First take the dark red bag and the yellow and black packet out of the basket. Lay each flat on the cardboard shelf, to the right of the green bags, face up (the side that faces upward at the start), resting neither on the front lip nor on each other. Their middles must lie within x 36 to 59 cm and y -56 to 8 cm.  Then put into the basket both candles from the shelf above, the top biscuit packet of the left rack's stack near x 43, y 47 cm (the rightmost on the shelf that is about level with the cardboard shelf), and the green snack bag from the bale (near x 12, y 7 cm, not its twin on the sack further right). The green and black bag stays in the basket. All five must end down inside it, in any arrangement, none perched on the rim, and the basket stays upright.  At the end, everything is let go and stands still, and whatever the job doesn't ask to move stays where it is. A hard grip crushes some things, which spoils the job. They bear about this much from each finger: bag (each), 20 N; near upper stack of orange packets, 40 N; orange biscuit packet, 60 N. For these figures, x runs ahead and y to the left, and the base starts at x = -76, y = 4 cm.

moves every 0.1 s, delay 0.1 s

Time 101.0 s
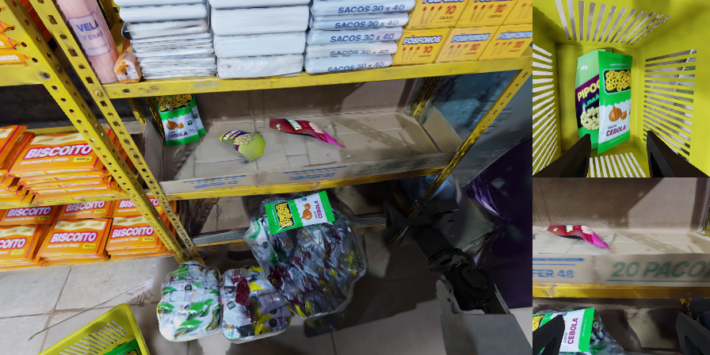C553 R583636338482517597598500518084e589646178 L369725244502592539577474559042e358569197 E500553

B498500518
B498500518
B498500518
B498500518
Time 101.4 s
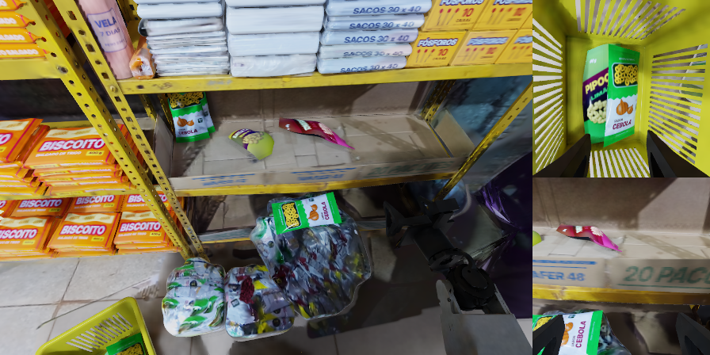C553 R581638337483517597598500517084e586648177 L367727245502592539577474558042e356571198 E500553

B498500519
B498500519
B498500519
B498500518
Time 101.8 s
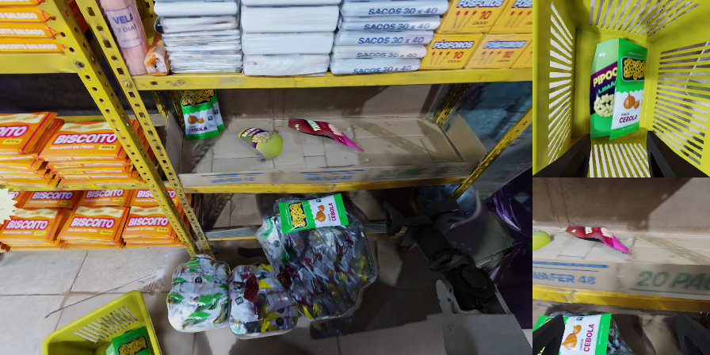C553 R581638337483517597598500517084e586648177 L367727245502592539577474558042e355571198 E500553

B498501518
B498501518
B498501519
B498501519
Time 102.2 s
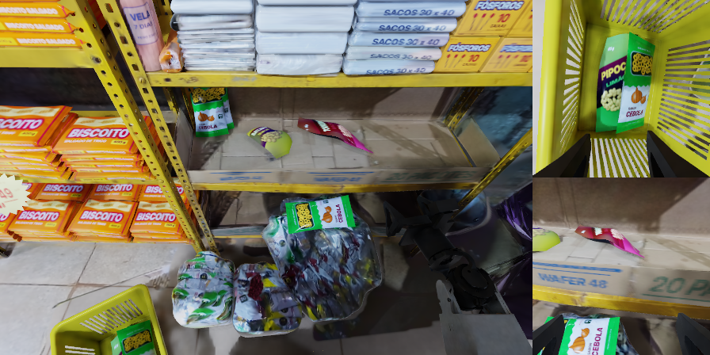C553 R583639338483517597598500518084e589649178 L370728245502592539577474558042e358572198 E500553

B498500519
B498500519
B498500519
B499501518
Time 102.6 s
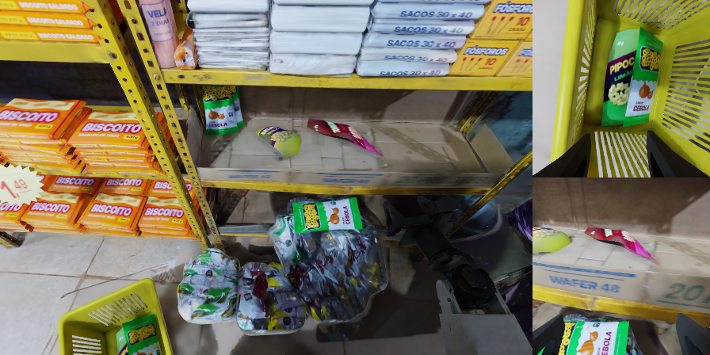C553 R586638332482517597598500518084e592647172 L373726238502592539577474559042e362571191 E500553

B499501518
B499501518
B498501518
B498501519
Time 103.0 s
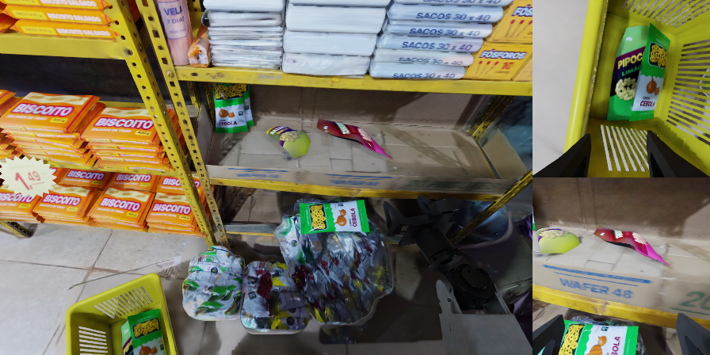C553 R586638332482517597598500518084e592647172 L373726238502592539577474559042e362571191 E500553

B498501519
B498500519
B498500519
B498501519
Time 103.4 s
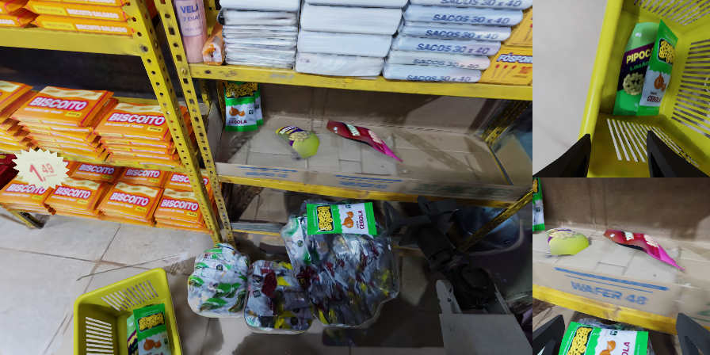C553 R582637337483517597598500517084e587646177 L368725244502592539577474558042e357570197 E500553

B498501519
B498501518
B498501518
B498501518
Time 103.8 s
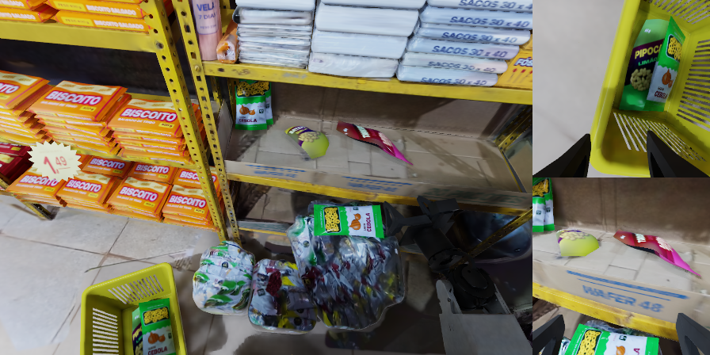C554 R583639332482517597598500519084e590649173 L371727237502592539576474559042e360572190 E500553

B498501518
B498501519
B499501519
B499500519
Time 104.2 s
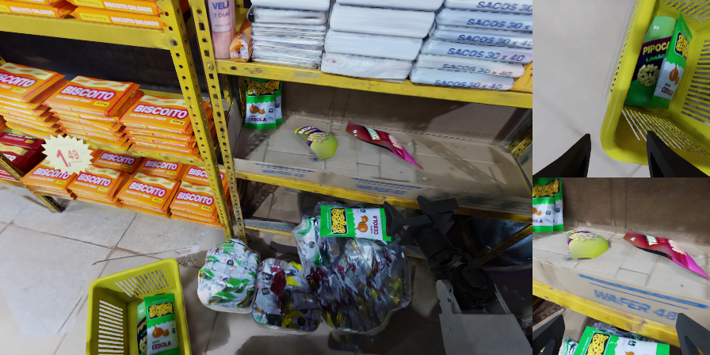C554 R583639332482517597598500519084e590649173 L371727237502592539576474559042e360572190 E500553

B498500519
B498501518
B498501518
B498501518
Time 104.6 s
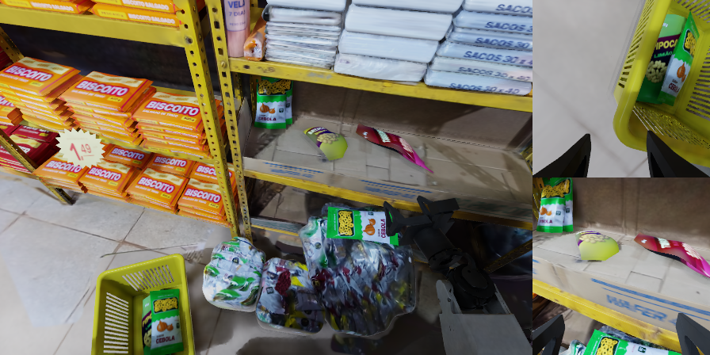C553 R588634337483517597599500517084e592644177 L373723245502592539577474558042e361567198 E500553

B498501519
B498501519
B499501519
B499501519
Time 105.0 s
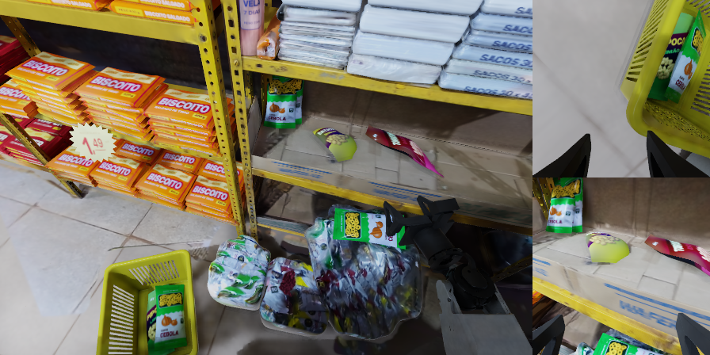C553 R581637336483517597598500518084e586646176 L367725243502592539577474558042e356570196 E500553

B499501518
B498501518
B498501518
B498501513
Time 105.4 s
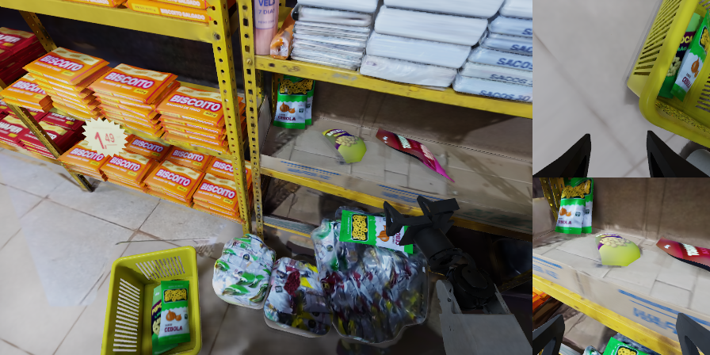C554 R582638336482517597598500518084e589647176 L369726241502592539576474559042e358571194 E500553

B499501507
hold
hold
hold
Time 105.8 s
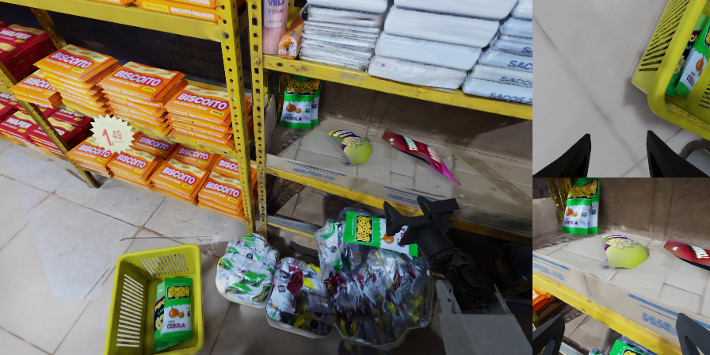C554 R583638335483517597598500518084e589647175 L370726242502592539577474558042e358570196 E500553

hold
R486481501501495500500 L514485511506505500500
R472461503502490500500 L529469523511510500500
R465445505505487500500 L539459528513513499507
R465444505505487500500 L536459529513513500507
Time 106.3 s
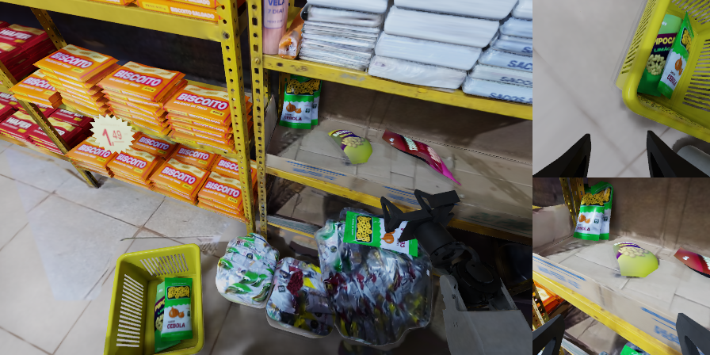C554 R577629336475516596597500525084e591648179 L377719247505588547581468550044e357566199 E500553

R467448504504487500500 L536460528513513501507
R466448504505487500500 L538460527513513500500
R467447505506488500500 L538461525513512500505
R467447505505488499500 L537461526513512500500
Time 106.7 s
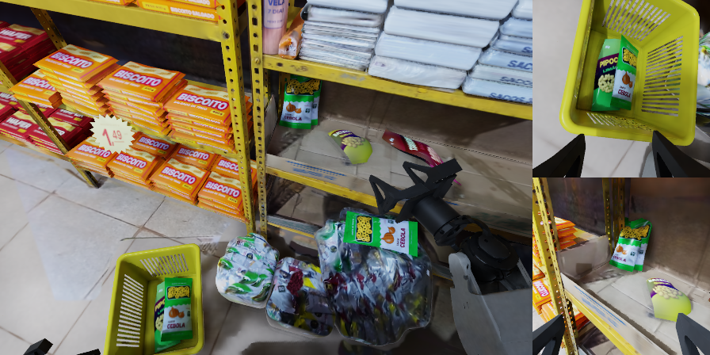C554 R563608337459511590591499542084e597649191 L391702260514577563588461528052e355557208 E500553

R467447506505488499500 L538461527513512500505e499485509
R467445507506488499500 L537461527513512500500e500487506
R467445507506488500500 L540454535516513501506
R466445507507488499500 L548446543519515500500
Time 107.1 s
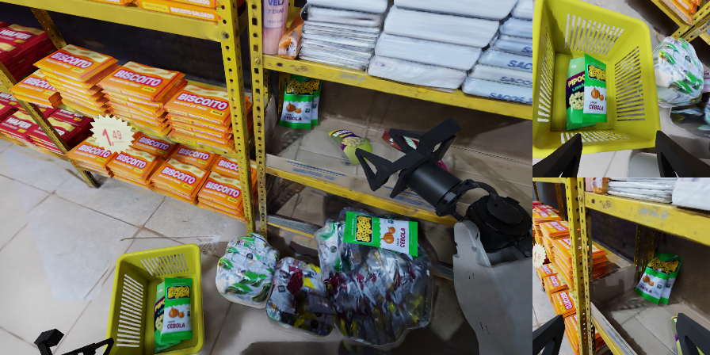C554 R550588339444507583583495556084e601650210 L404690266523567570591459509057e355551212 E500553

R466444508508488499500e513489565 L545450538516515499506e500487508
R465443510508488499500e514484569 L535460529513512501500e500492502
R465441512508488498500e512479574 L537459530514512501505
R463439515509488497500e507475578 L546451535517514499500
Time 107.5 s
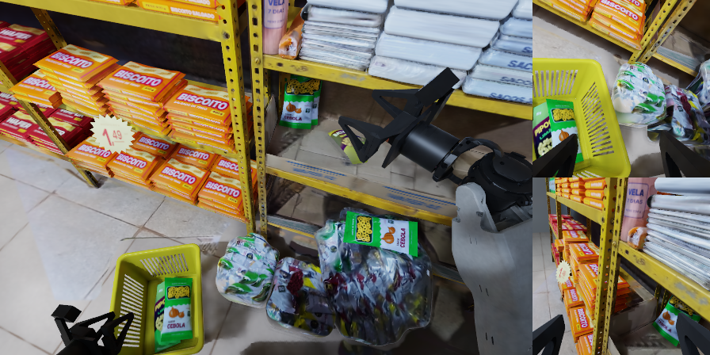C554 R537570341432500574573490567084e604646230 L420672279536552577591461484063e355547215 E500553

R459434518512488496500e504469583 L541455532515512499505
R457430522514488495500e503462586 L536461527513511500500
R457431532518491493500e504456586 L536462526513511501506
R458431541523494492500e504451585 L538460527514512500500
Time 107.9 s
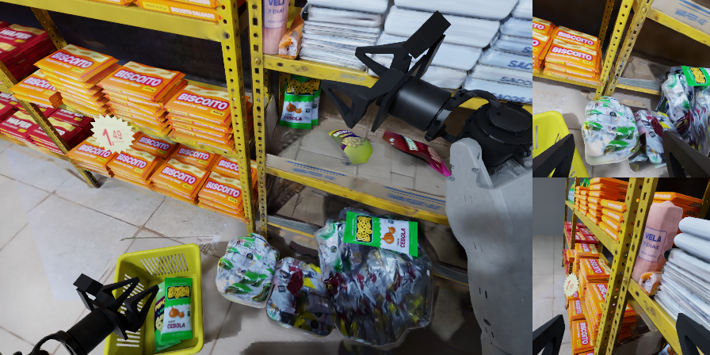C554 R526553347425496566565480573084e605638252 L438652293552533578584468457069e355546216 E500553

R467445535519496493500e505459567 L522476516508507500505
R473453536515499492500e504458562 L516484511506505500500
R478460537510500491500e503457557 L519484511506506500500e499512492
R481465537507502490500e502458553 L525477516508507499500e499516491
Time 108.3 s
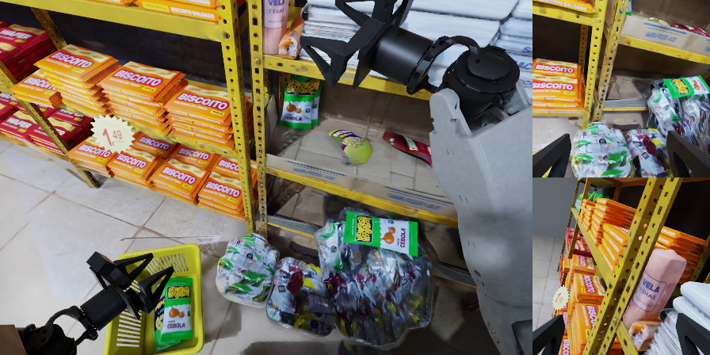C554 R519542355422492563561468572084e606629267 L445644299559526577581473447073e355547216 E500553

R488474529505502492500e502466539 L520478516507505499500
R492482520498502493500e501471531 L520478515507506499500
R497489512492502495500 L521480513507507500500
R499493507489501496500 L523476516509507500500
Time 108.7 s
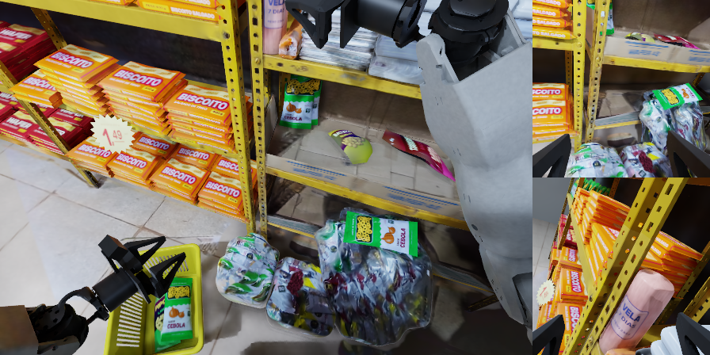C554 R514534365424500565560461570084e606618280 L453635305565519573576479438073e355551214 E500553

R498497504492500497500 L517482511506505499500
R499498503493500498500e506485511 L516485509505505499506
R498500501492500498500e508484510 L518485510506506500506
R500500501491501497500 L520480514508506500505
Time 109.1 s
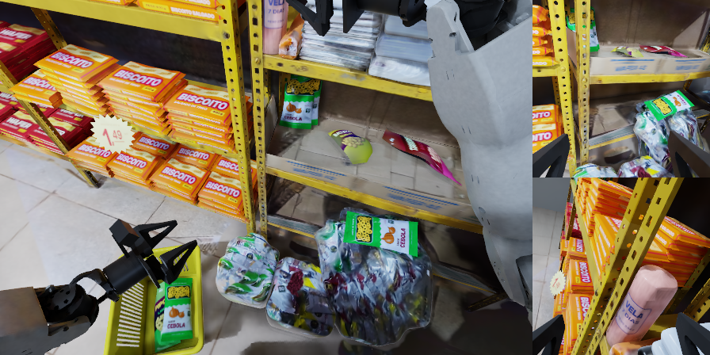C554 R513534365423511563558469576084e607611285 L460628310571513569570484431077e356558213 E500553

R503498503492501498500 L520479515508505499500
R506498502493501497500 L520480514507506499500
R507497503493502497500e538458505 L519481513506506499500
R506497502494502498500e530463503 L514484512506504500500
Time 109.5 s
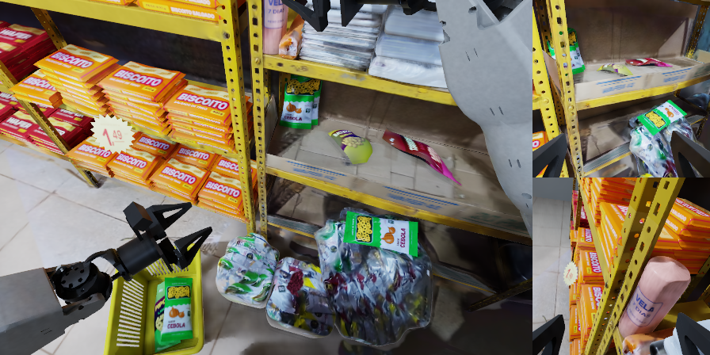C554 R512535365424521561557477579084e617599289 L469619314577506563563491423079e357569211 E500553

R506495502496501498500 L510487510505503500505
R506495502497501499500 L509491507504503500505
R501499502497500499500e512481501 L508493507503502500500
R500503501497500499500e512482500 L506494506502502500500
